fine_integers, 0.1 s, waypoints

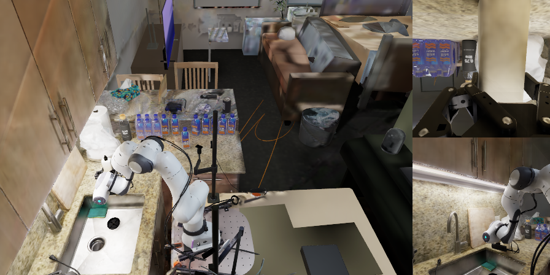R 524 -466 251, 5 -97 -23, 100 6 -1, 62. Camera 17 964 1626, -7 -77 -63, -100 10 0
52380,-46581,25088,13232,14147,-10690,6238

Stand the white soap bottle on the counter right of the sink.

52310,-46806,24948,13270,13916,-10747,2194
